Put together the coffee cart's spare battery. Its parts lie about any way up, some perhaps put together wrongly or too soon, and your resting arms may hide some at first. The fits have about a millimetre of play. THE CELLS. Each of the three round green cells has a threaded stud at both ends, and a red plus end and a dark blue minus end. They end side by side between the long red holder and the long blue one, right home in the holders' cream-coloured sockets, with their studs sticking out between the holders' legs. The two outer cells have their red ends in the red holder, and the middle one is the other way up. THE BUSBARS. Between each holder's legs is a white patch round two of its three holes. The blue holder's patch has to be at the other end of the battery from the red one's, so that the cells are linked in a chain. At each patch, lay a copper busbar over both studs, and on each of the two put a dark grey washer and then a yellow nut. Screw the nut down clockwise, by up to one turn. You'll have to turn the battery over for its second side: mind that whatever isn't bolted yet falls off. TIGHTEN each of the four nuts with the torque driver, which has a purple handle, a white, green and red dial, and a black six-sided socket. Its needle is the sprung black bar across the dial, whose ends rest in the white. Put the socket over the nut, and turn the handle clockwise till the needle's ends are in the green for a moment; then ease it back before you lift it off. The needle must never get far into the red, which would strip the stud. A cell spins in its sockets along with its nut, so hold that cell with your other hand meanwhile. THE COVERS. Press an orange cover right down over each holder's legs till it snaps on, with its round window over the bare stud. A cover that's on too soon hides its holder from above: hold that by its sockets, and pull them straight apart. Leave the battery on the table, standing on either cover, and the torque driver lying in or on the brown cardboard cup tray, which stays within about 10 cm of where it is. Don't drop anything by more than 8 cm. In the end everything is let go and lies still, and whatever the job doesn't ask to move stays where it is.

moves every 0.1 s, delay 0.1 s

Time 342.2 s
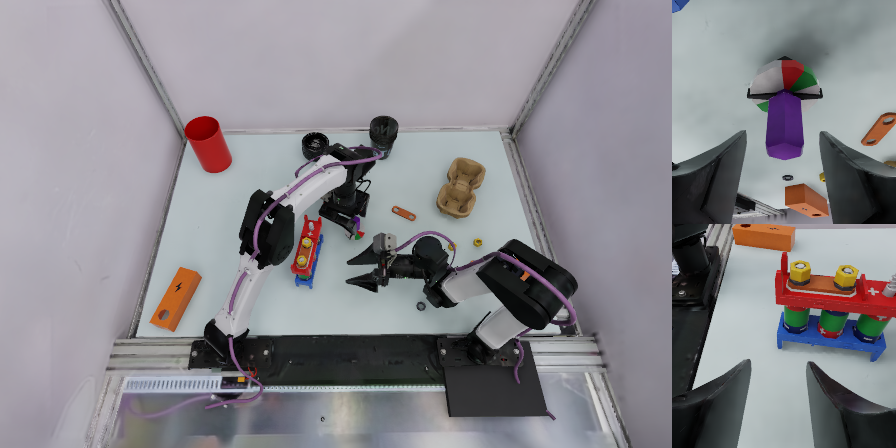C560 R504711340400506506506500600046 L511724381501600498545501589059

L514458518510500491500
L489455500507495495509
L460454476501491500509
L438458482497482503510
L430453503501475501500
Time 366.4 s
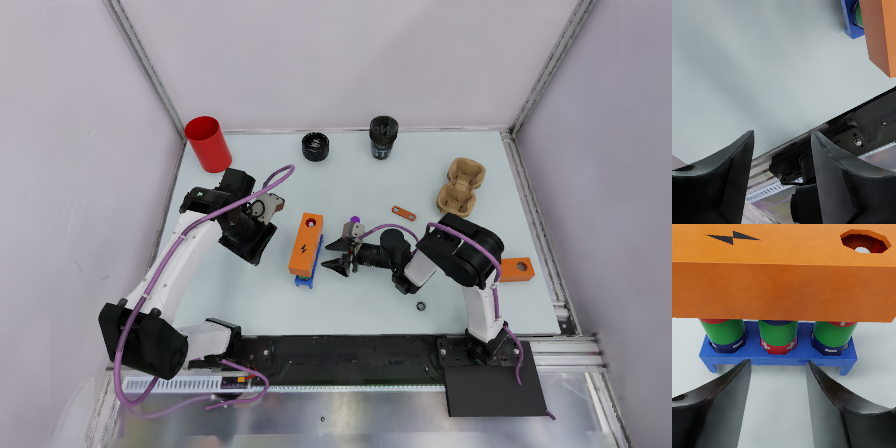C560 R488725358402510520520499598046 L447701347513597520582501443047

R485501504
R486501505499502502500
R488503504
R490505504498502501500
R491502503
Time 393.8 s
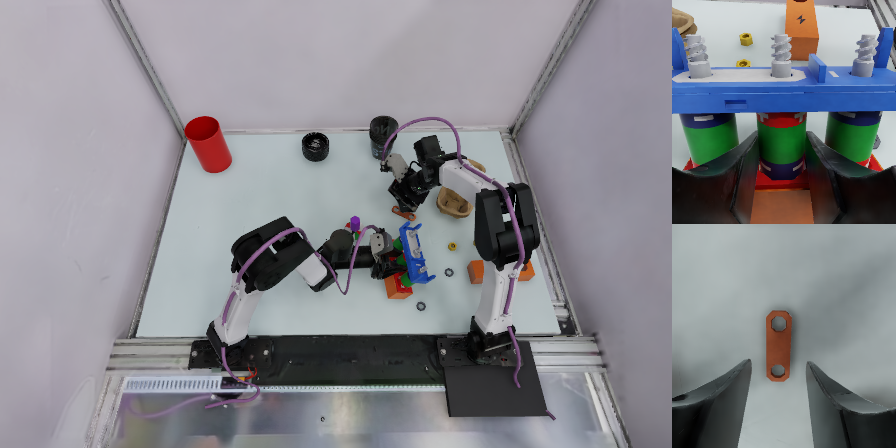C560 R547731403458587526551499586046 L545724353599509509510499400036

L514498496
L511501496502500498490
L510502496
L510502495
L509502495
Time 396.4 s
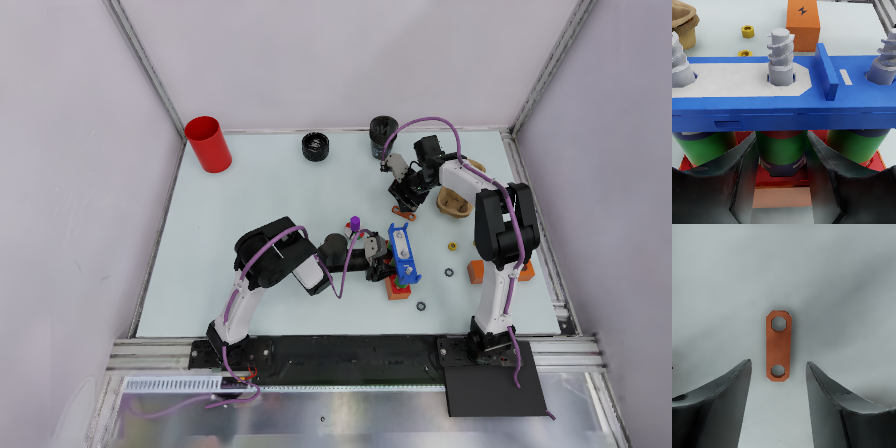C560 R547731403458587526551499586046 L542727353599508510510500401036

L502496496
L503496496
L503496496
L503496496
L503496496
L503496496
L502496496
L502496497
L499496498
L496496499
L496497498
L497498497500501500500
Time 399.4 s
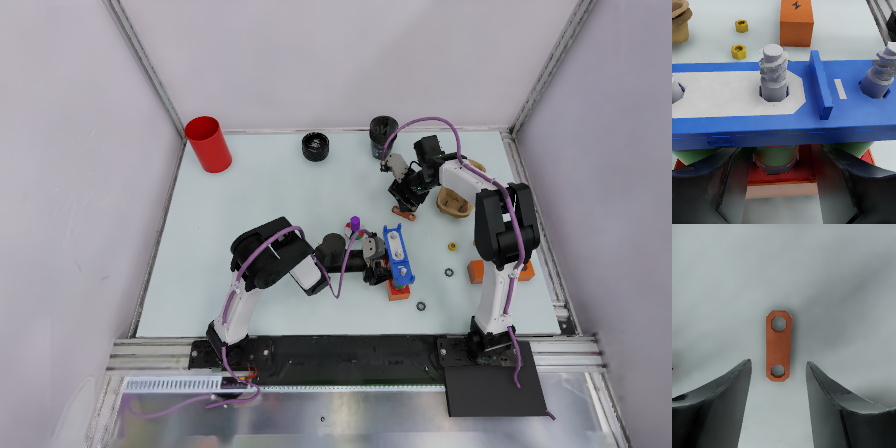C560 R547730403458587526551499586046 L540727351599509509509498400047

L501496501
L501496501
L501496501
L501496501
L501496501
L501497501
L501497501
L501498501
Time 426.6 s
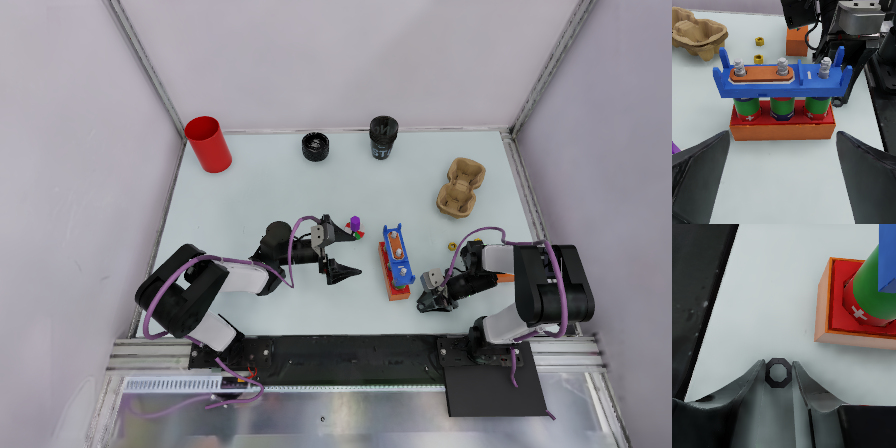C560 R552740327417553482479500598023 L512705349599506512512500401087

R501500502
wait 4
R500495499499500501490
R500490496497500501490
R500484495496500501490
R499479492495500501490
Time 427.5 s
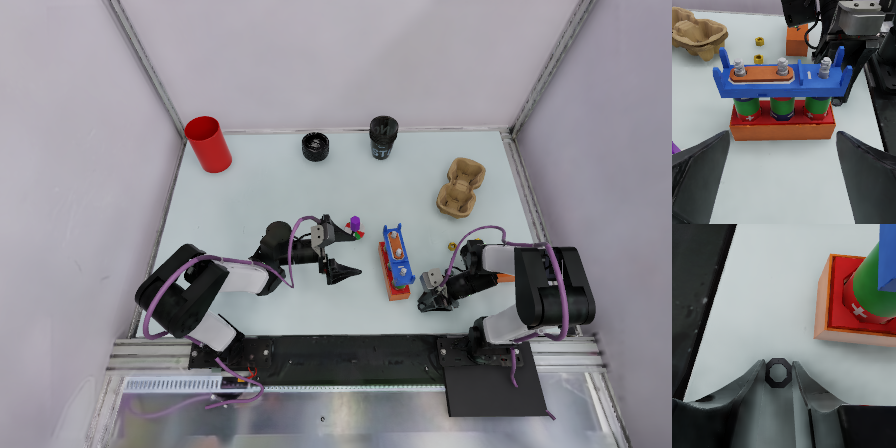C560 R552739327419556482478500598023 L512705349599506512512500401087

R496474491495501503490
R495471490494501504490
R495465482489501505490
R494459474483502505490
R493442477482504505490
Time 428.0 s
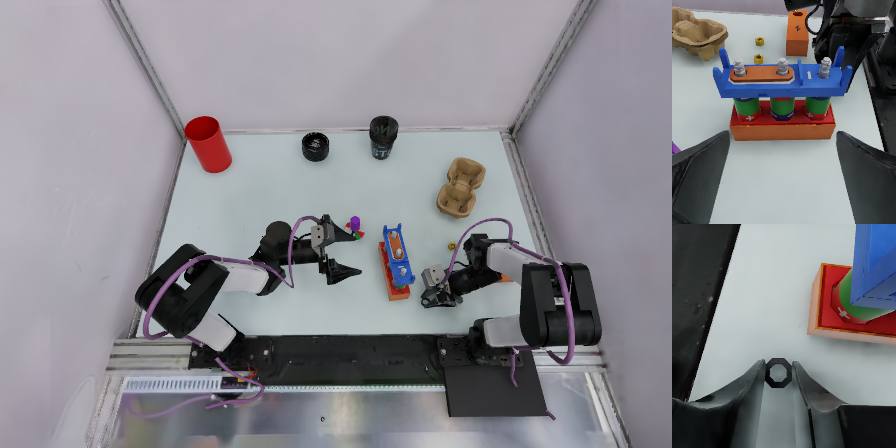C560 R553734328421558483477498597023 L512705349599506512512500401087

R493427483484506505490
R490416507488516504490
R487414522489524504490
R481413548493536506490
R477412569498545508490
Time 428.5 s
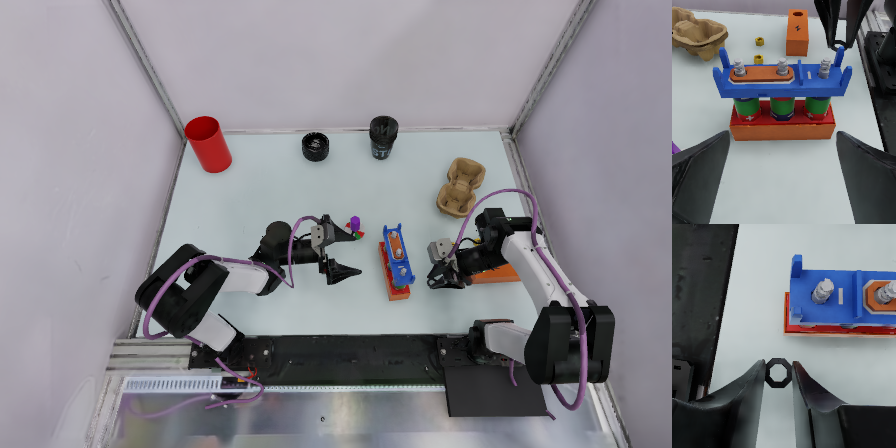C560 R553708335420560494491498600023 L512705349599506512512500401087

R471432576501552512490
R469451581504558513490
R464474575503555513490
R461489571502553513490
R462501559500542513490
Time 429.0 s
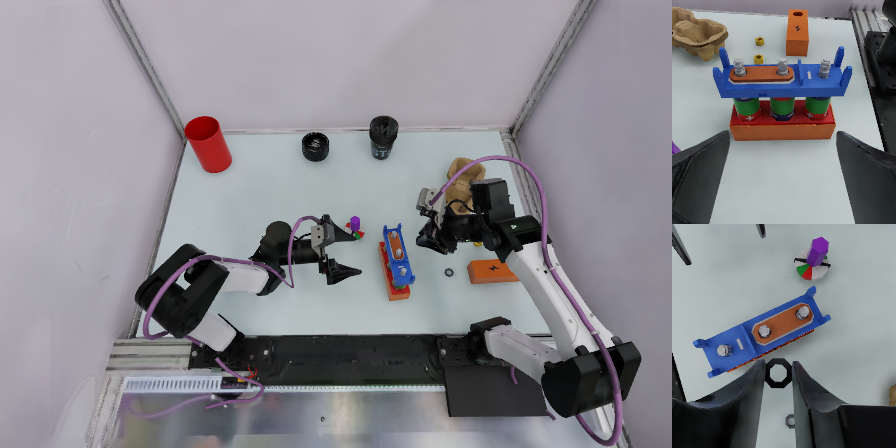C560 R543691355427558535538492592023 L512705349599506512512500401087

R467506549500530512490
R481516532499519508490
R491525516498511505490
R495520505498505504490
R495511502500501503490
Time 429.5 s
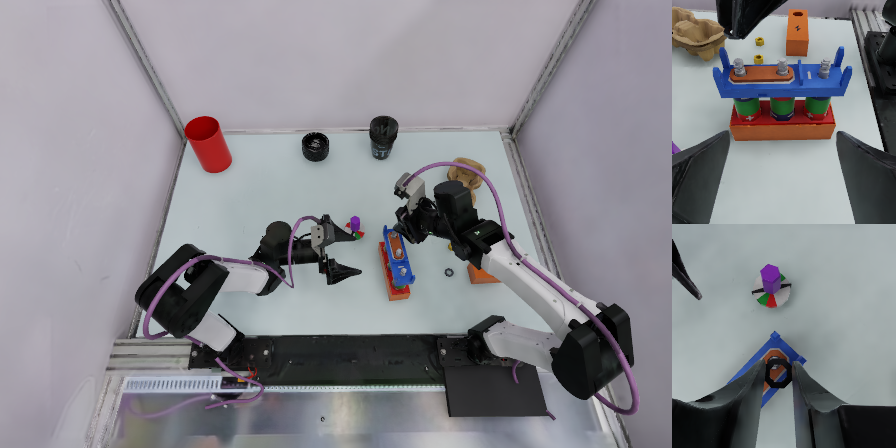C560 R535697367438556555565496576023 L512705349599506512512500401087

R493501503501499504490
R492499503501498503490
R493501501501497503490
R493502500500497502490
R494502500500497502490
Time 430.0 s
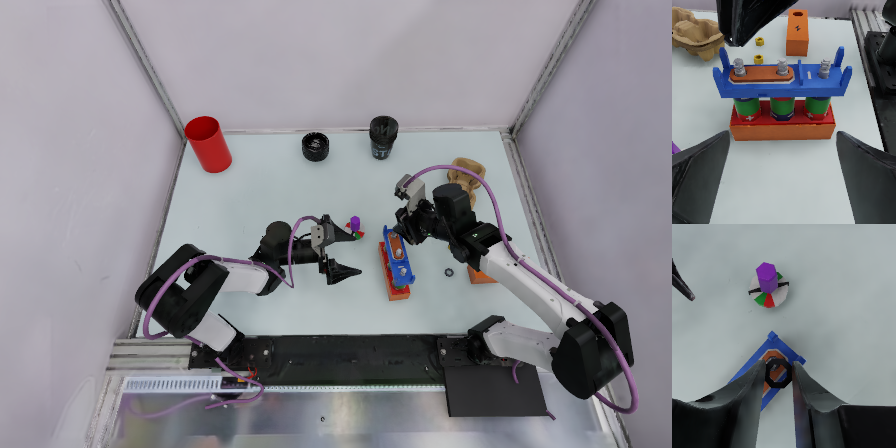C560 R535699367439555557567497574023 L512705349599506512512500401087

R495502499
R496501498
R497501498
R498500498
hold
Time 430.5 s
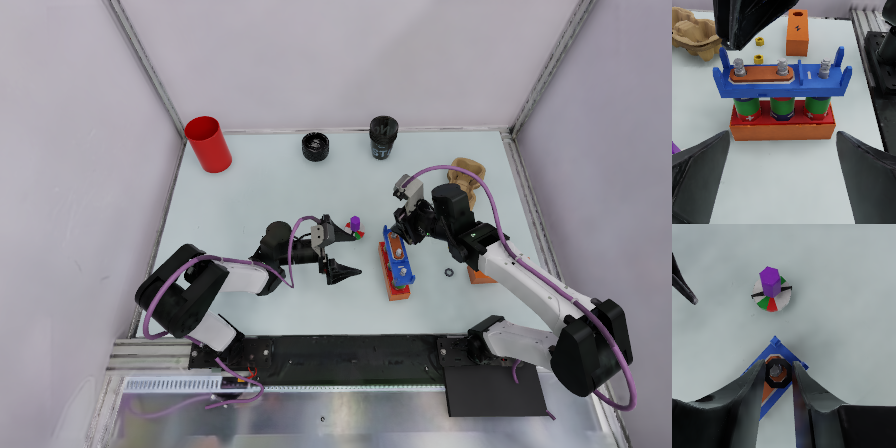C560 R534700367437554556566498575023 L512705349599506512512500401087

hold
hold
hold
R500503501501501501490
R498505502
R498507501
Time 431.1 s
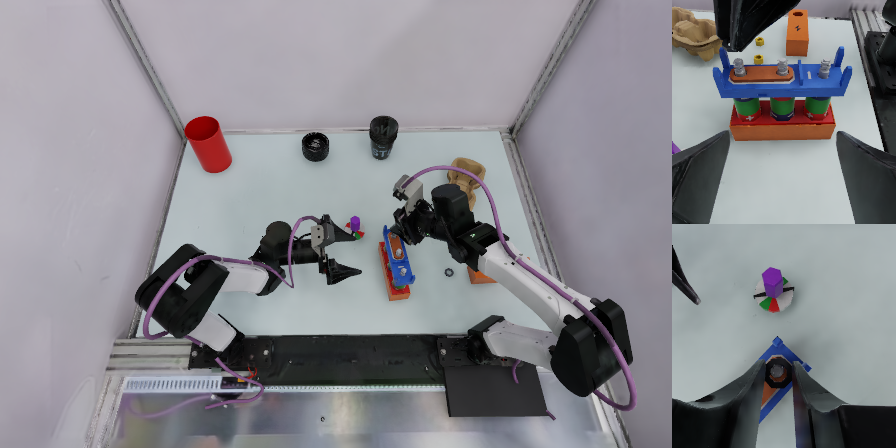C560 R533700367437554555565499576023 L512705349599506512512500401087

R498505502
R499505502
R501504502501501500490
R501502503
R501500503
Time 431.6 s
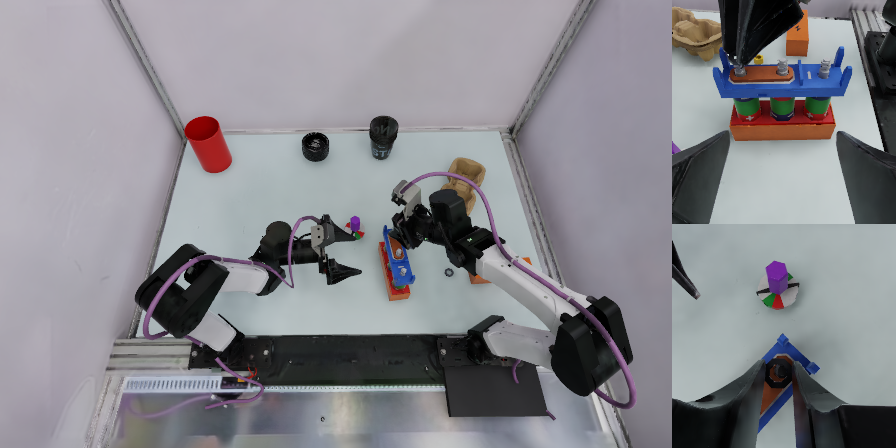C560 R533703366436554555565500576023 L512705349599506512512500401087

R501499503
R501499503
R501499503
R501499503
R501499502
R502499502
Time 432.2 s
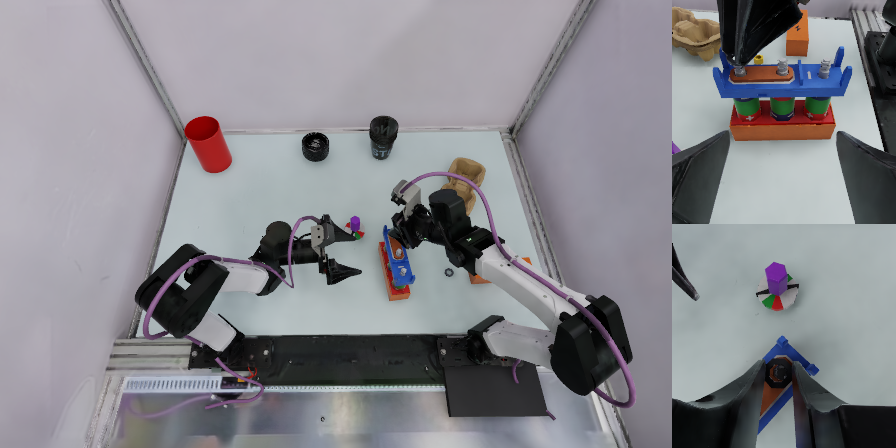C560 R533703367436554555565499576023 L512705349599506512512500401087

R501499502
hold
hold
R502500502
R502500502
R502500502
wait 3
R501501501
R502501502
R502501502
R502501501
hold
hold
R501503500
R501504500499500499490
R500506500
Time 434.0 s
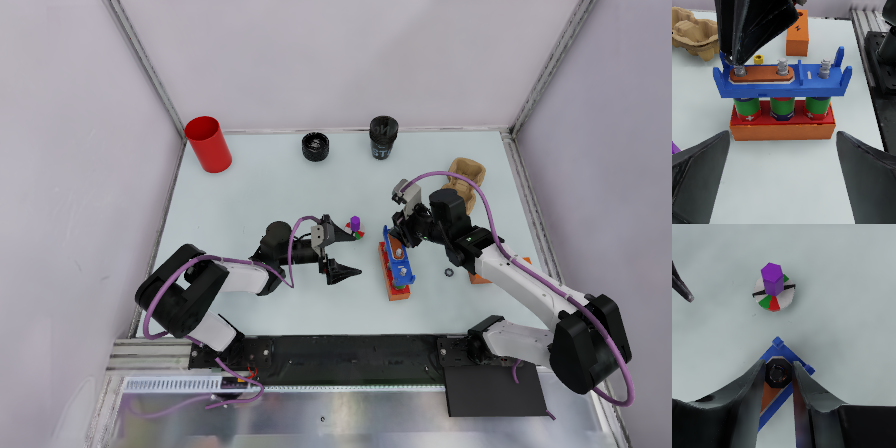C560 R533704367437554556566499575023 L512705349599506512512500401087

R500506500498499499490
R500505500
R500503499
hold
hold
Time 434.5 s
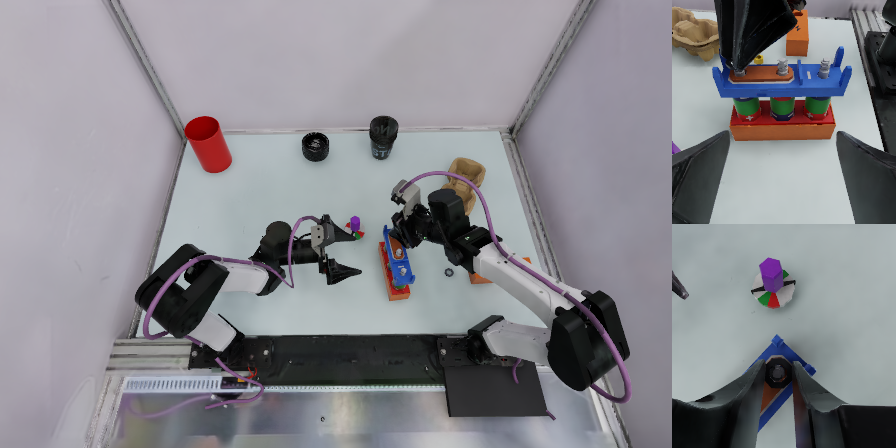C560 R533706368437555555566500575023 L512705349599506512512500401087

hold
R499504499
R499507499
R499508500
R499507500
R499504500
R499501500501499500514
R499500500501499500509
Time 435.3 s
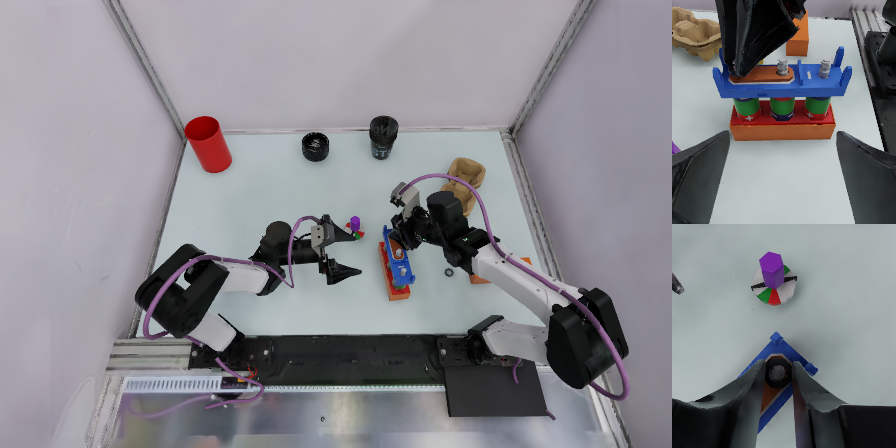C560 R533708367437556554566500576023 L512705349599506512512500401087

R499500500501499500507
hold
hold
hold
hold
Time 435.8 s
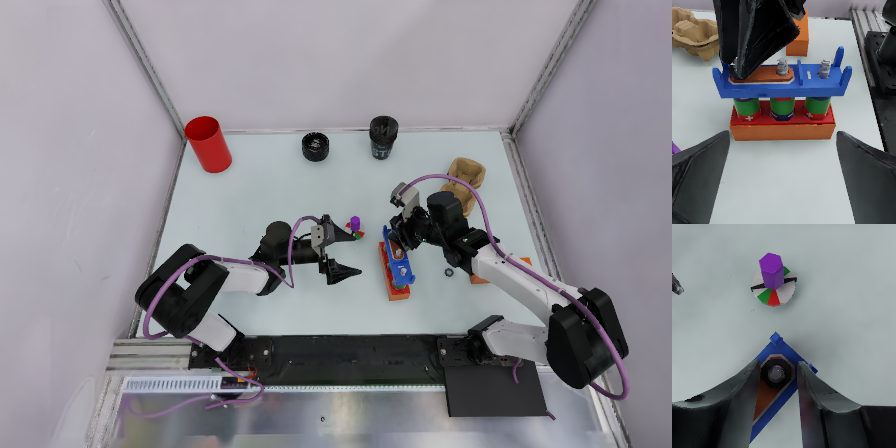C560 R533708368437555555565500576032 L512705349599506512512500401087

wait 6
R501497498498500499500
R502494496
R503490494496500498500
R504484493495500497500
R503470495497501498500
R502460497
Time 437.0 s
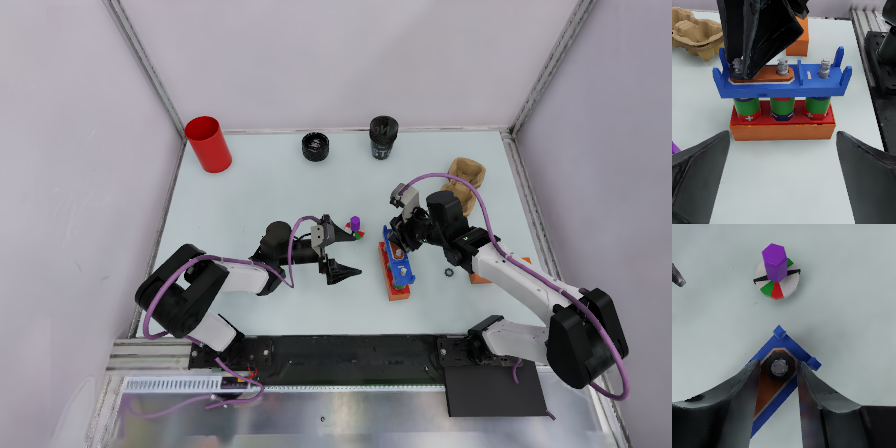C560 R534708366438559552565501576032 L512705349599506512512500401087

R512461500499511500500
R523465503498520500500
R544489495494534499507
R560508488490543498507
R571527483489549498510
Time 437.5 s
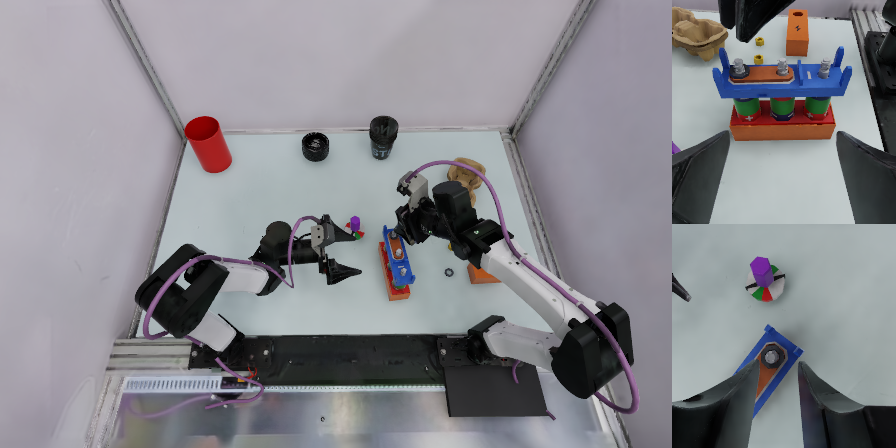C560 R539698367446559560575502566035 L512705349599506512512500401087

R576544479486551497505
R574554480486550497506
R571556482487548497500
R563553484490542497500
R556549486492537497500
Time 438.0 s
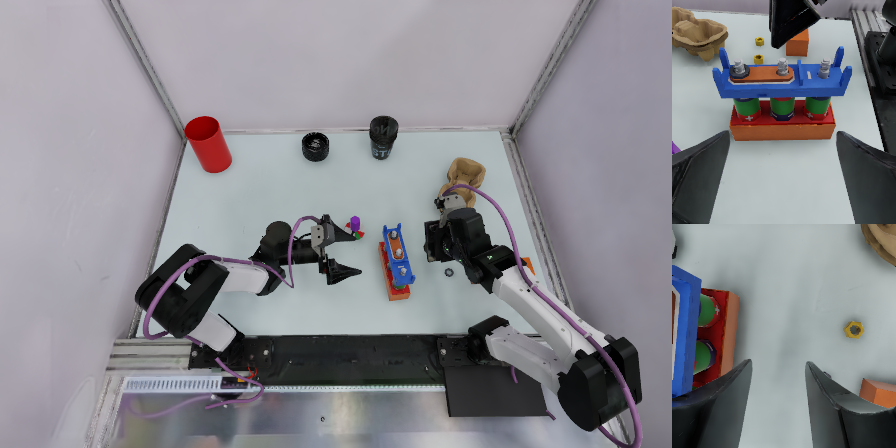C560 R563716360484571569598504518045 L512705349599506512512500401087

R542538488494528497500
R532529491495522497500
R520515497498515498500
R513506500500510499500
R509500502501507499500
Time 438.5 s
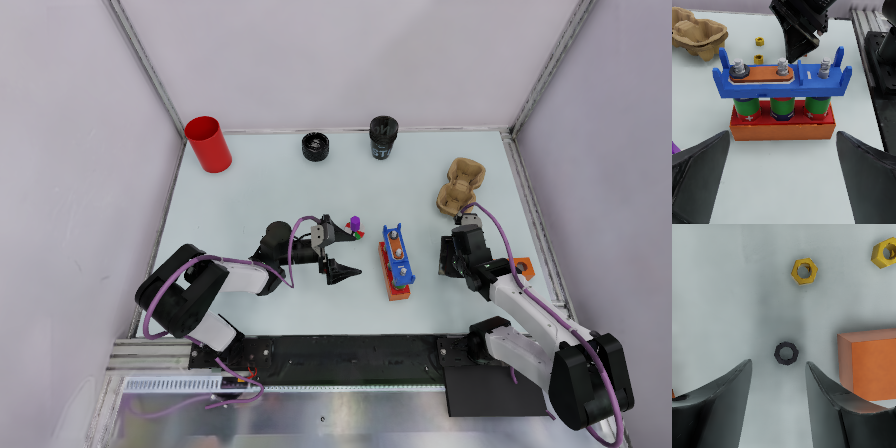C560 R575730354504578562600500493045 L512705349599506512512500401087

R507497502502506499500
R507498501501506499500
R507498500501506499500
R506498500501505499500
R505499500501503499500
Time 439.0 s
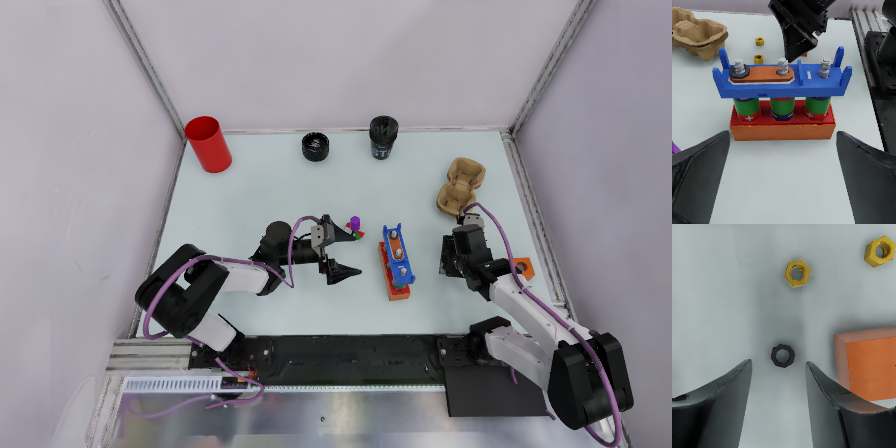C560 R576730355506578563599501489045 L512705349599506512512500401087

R503499500
R502499499
hold
hold
hold
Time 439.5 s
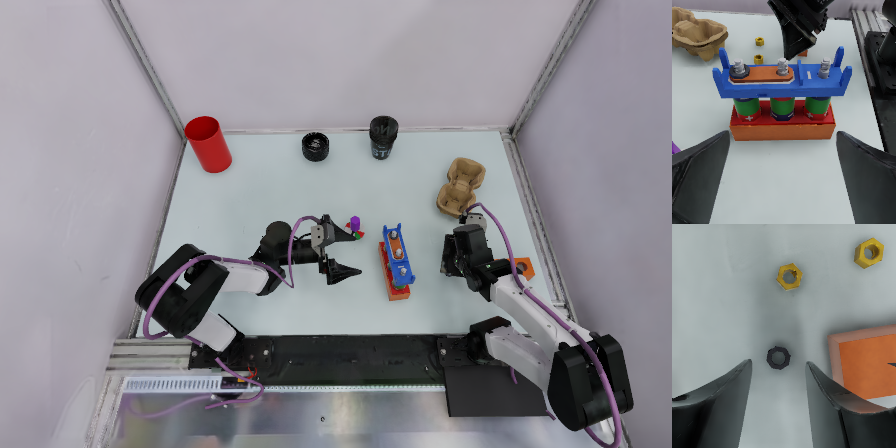C560 R577730355509577564599500486045 L512705349599506512512500401087

R500502498
R500502498
R500502498
R500502498
R500502499
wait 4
R498506505502511502500
R496511510505522504500
R497521507503520502500
R498525505503515501500
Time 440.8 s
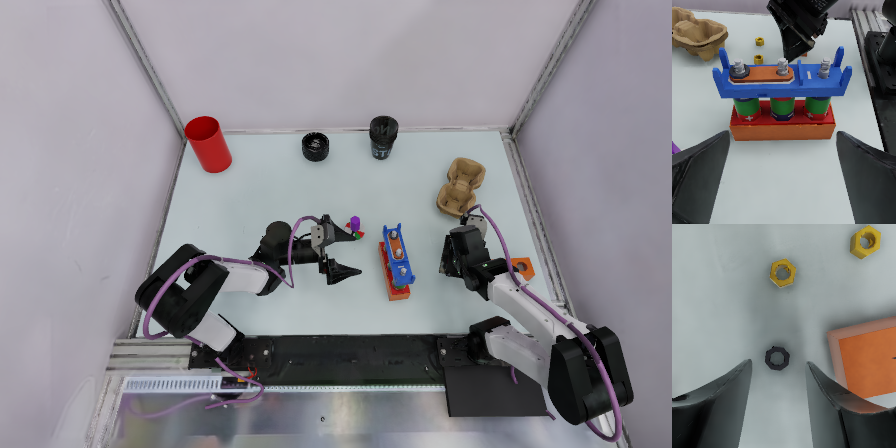C560 R578733355514578561598500478045 L512705349599506512512500401087

R502519503504509500500
R501510505505506500500
R499501509506504501500
R499500507504502500500
R499500504503501500500
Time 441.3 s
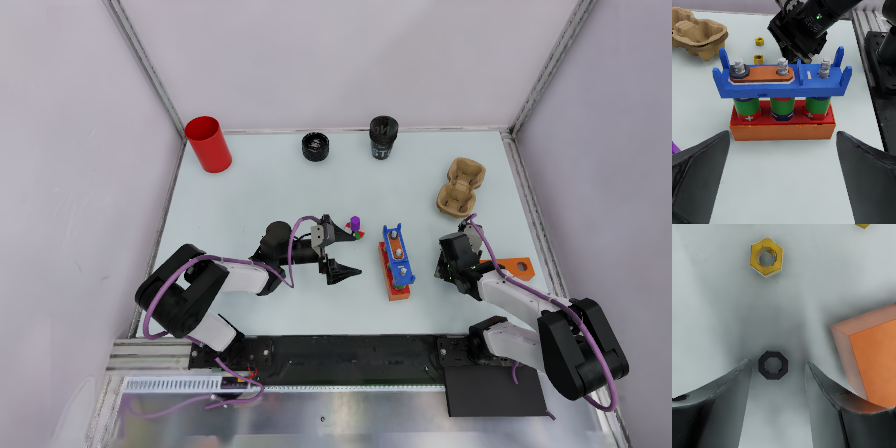C560 R578740354520579558595499469045 L512705349599506512512500401087

R499500503
R499500502
hold
hold
R500500501501501500465
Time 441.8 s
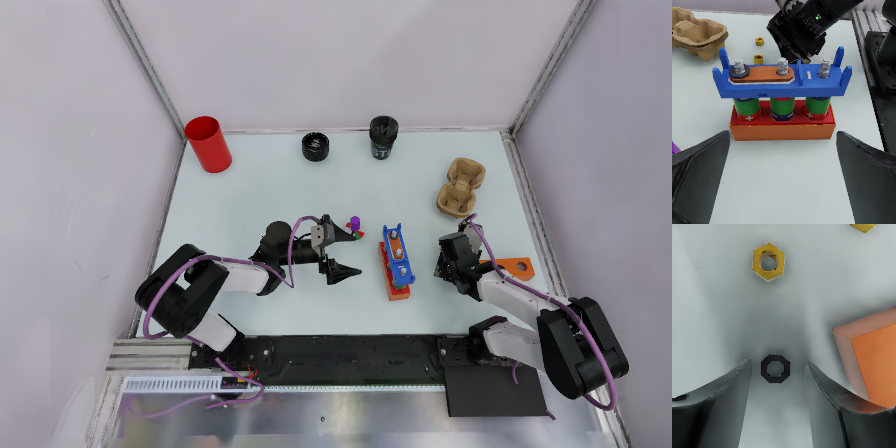C560 R578740354520578560595500468045 L512705349599506512512500401087

R500500501500501500465
R500500500500500500475
R500500499499500500488
R500500499499500500488
R500500499499500500488
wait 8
R501497496498500499490
R502494493496499499490
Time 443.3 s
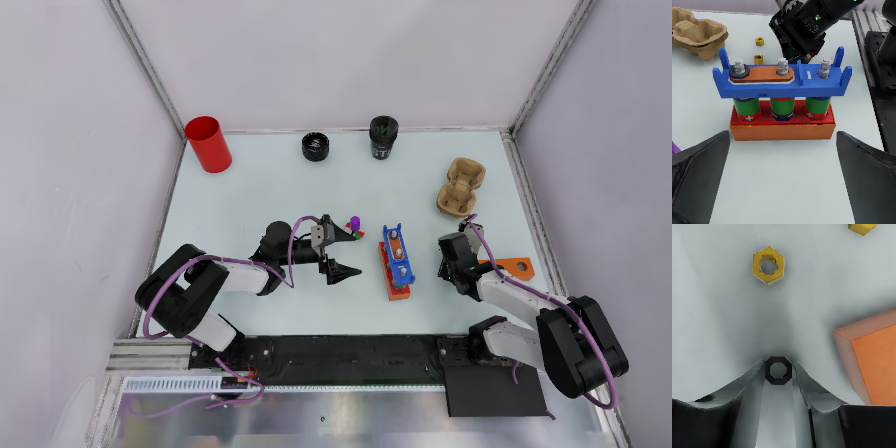C560 R578740355521577560594500467023 L512705349599506512512500401087

R502490493496499498490
R502485494
R500478500
R498472505503499501490
R499470500501499500490
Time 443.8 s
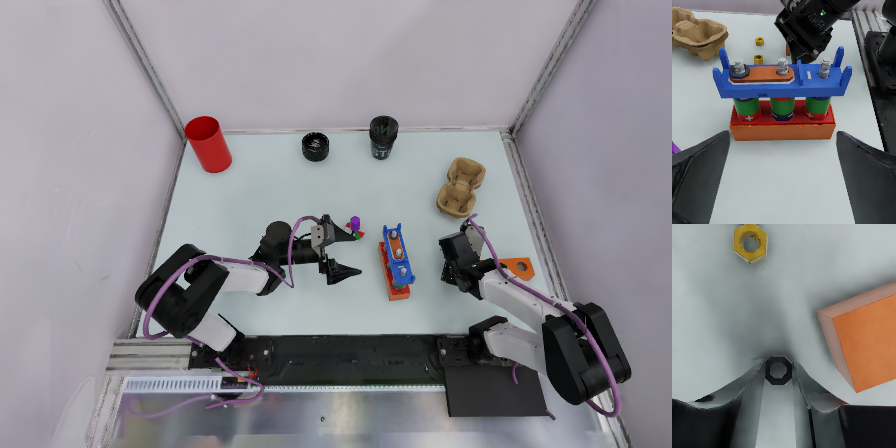C560 R580739350523581554594494467023 L512705349599506512512500401087

R503471492496499498490
R502454492497498499490
R500436496
R488418504503491501490
R479412507504484502490
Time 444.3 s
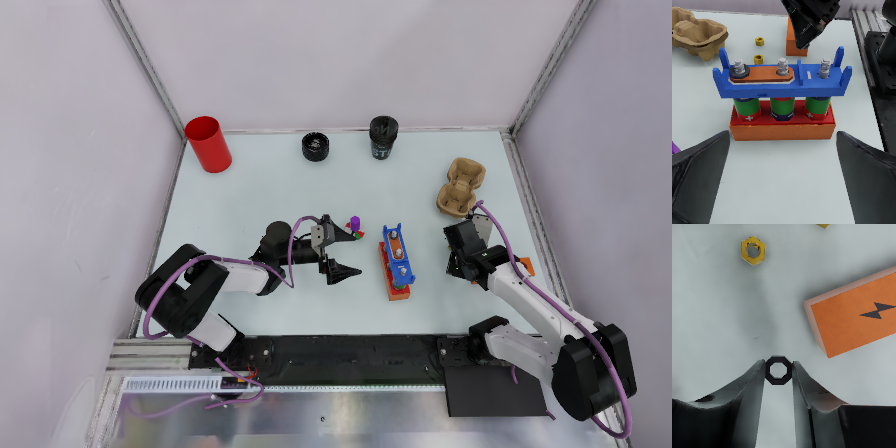C560 R580723350524582552594493468023 L512705349599506512512500401087

R460416510506471503490
R445419513508461504490
R428445511508451503490
R418467508508444502490
R419491503506444501490
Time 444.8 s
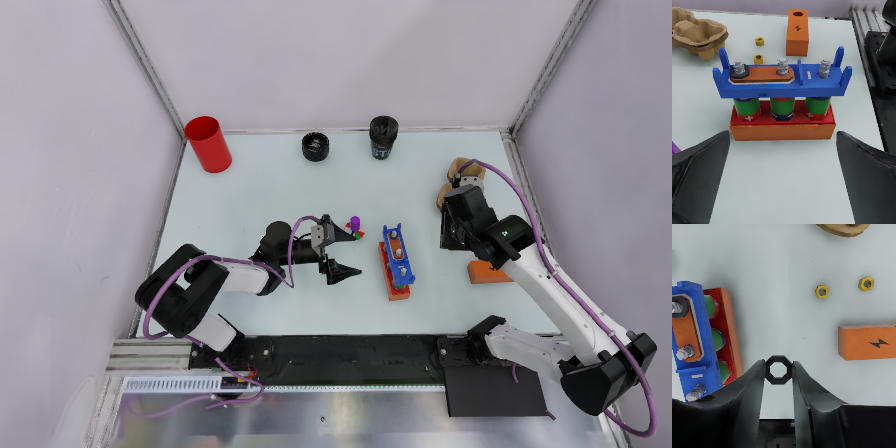C560 R565693355502577564600500497023 L512705349599506512512500401087

R422498505507447502490
R434498511509458505490
R443498514510468506490
R463506511508479505490
R478517506505487503490
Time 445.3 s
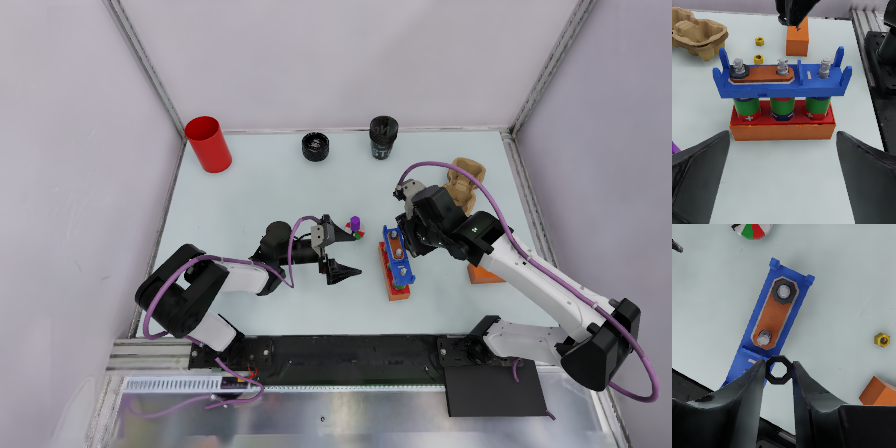C560 R540697354468579552585499553023 L512705349599506512512500401087

R487514504504492503490
R489505505505494504490
R487494508507495506490
R487491509507495506490
R489492507506496505490
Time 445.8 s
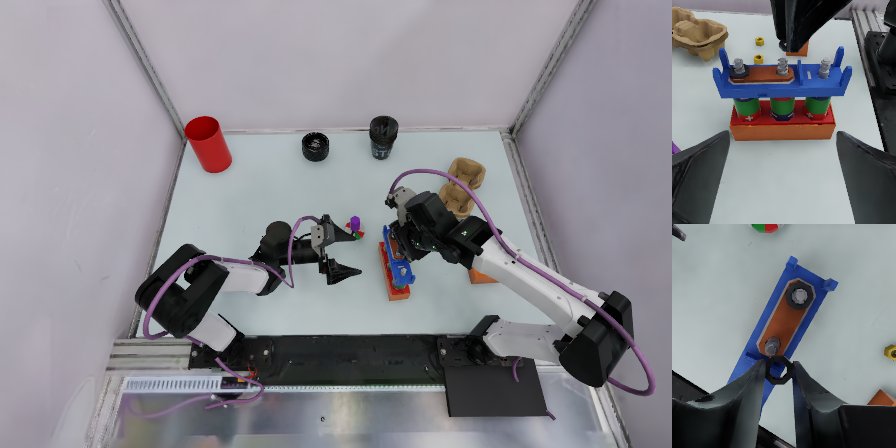C560 R538703353466580549582499558023 L512705349599506512512500401087

R489492507506496505490
R491493506506496504490
R493494505505497504490
R495494504504498503490
R497494502503500502490
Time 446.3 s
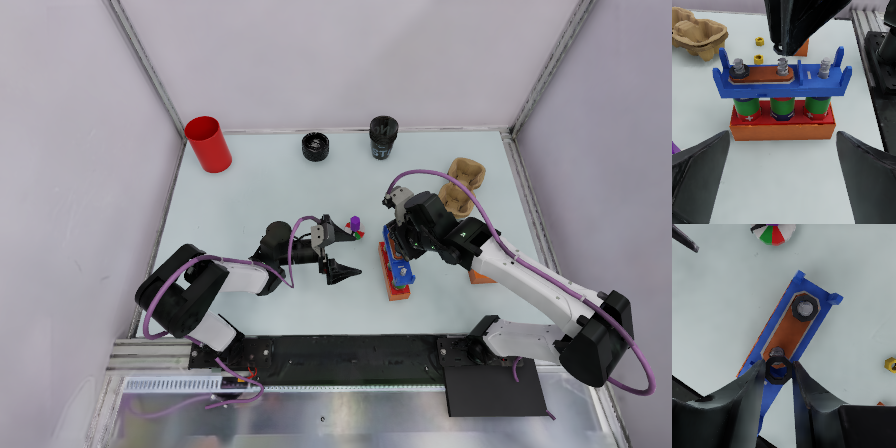C560 R536702354462578551579499561023 L512705349599506512512500401087

R499495501
R501498500
R502499500
R502500501
R502500501
R502500501
hold
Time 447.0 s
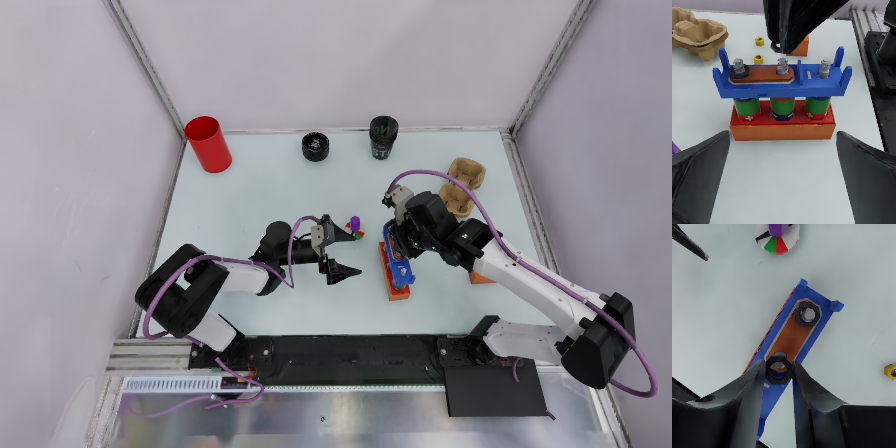C560 R535701355460576552579499561023 L512705349599506512512500401087

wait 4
R499503500499500501490
R498505500498500502490
R498505500
R498508499
R498511499497499501490
R499513499497499501490
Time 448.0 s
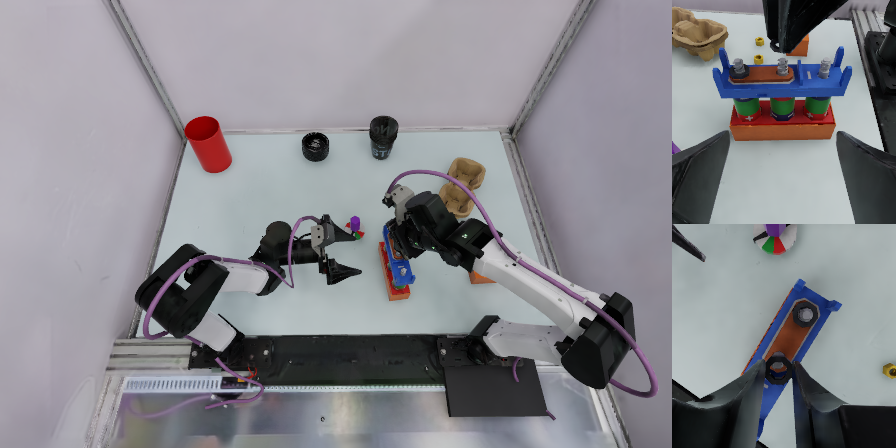C560 R535701355461576552579499561023 L512705349599506512512500401087

R498511499497499501490
R498509500
R498507500
R498507500
R498507501
R498507501
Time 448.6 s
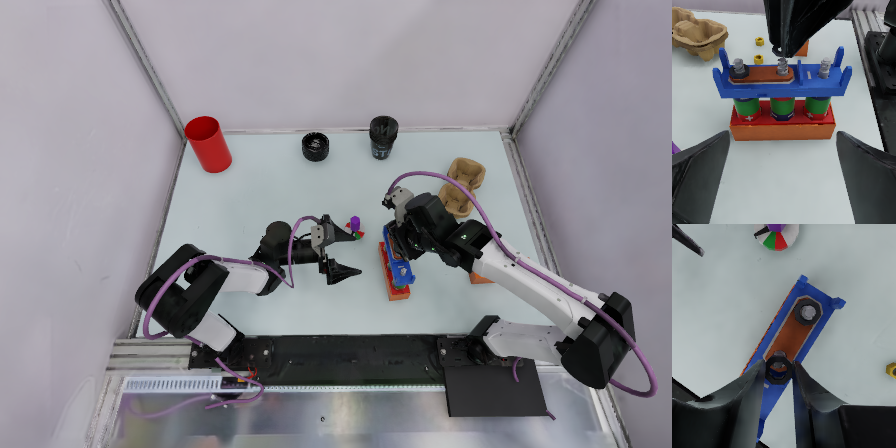C560 R535702354461576551579499561023 L512705349599506512512500401087

R499507500
R499506500
R499502500
hold
hold
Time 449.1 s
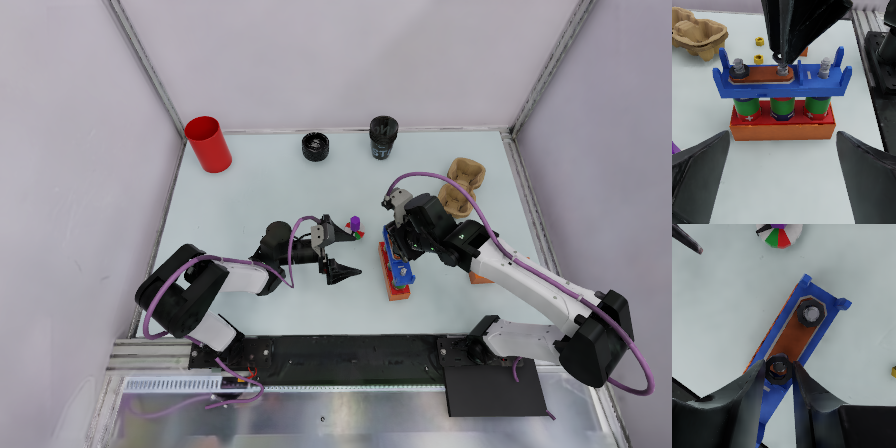C560 R535704354460577550579501562023 L512705349599506512512500401087

hold
hold
R500500501
R500502502
R500502502
R500502501
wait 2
R501502499
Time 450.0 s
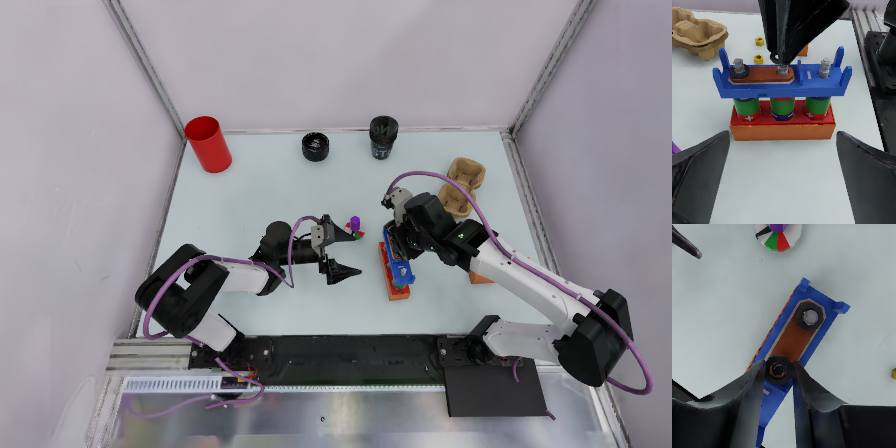C560 R535704355460577550579501561023 L512705349599506512512500401087

R501502499
R501502499
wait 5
R500501500
R500503500499500499490
R500505500
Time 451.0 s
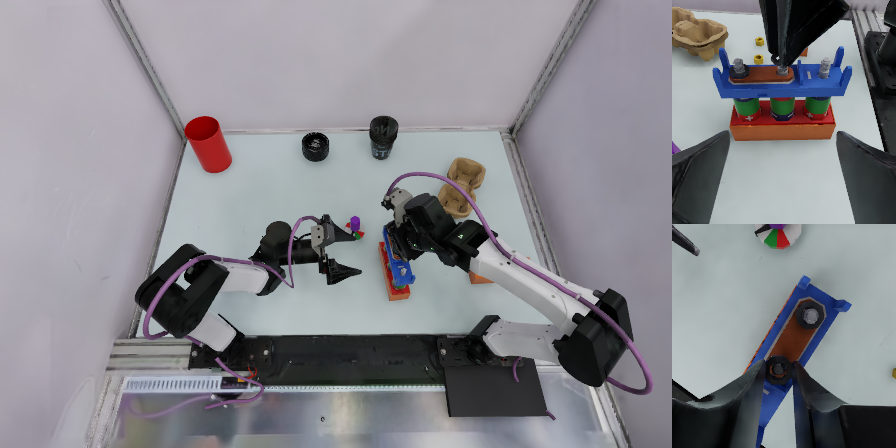C560 R535705355460577550579501561023 L512705349599506512512500401087

R499506501498500498490
R499505501
R500503501
hold
hold
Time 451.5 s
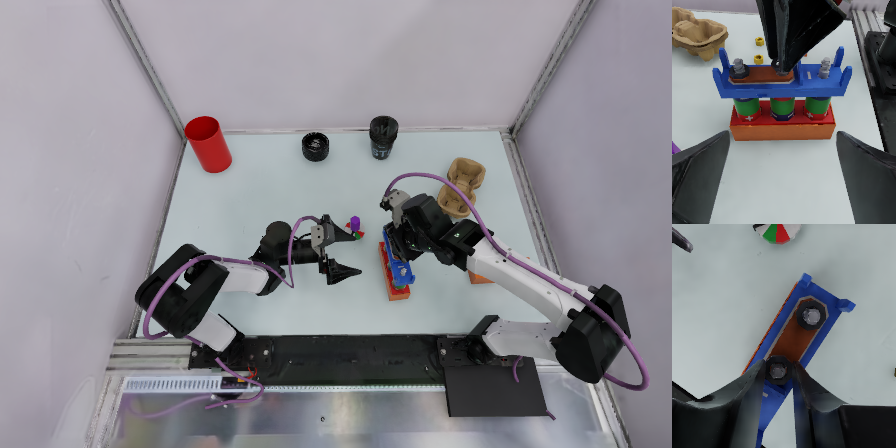C560 R535707355461579548579501561023 L512705349599506512512500401087

hold
R500502500
R499504501
R499506501
R500507501
R500506500
R500504500500500500514
R500503500500500500509
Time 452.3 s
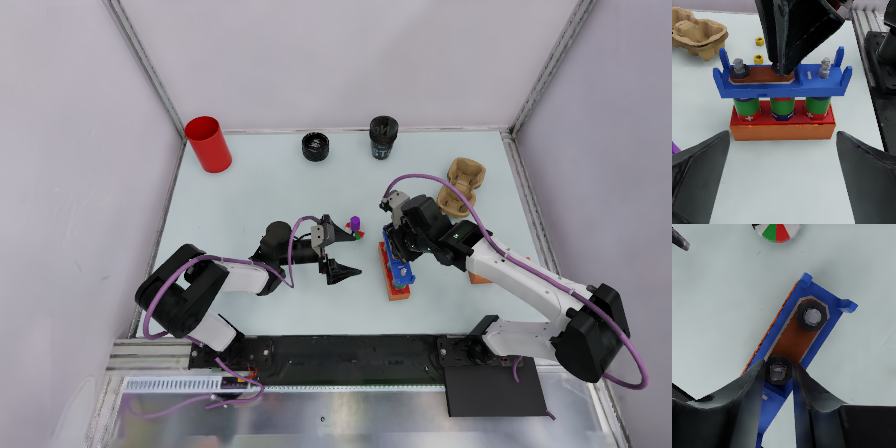C560 R535708355461579548579501561024 L512705349599506512512500401087

R500503500500500500507
R500503500
R500503499
hold
hold
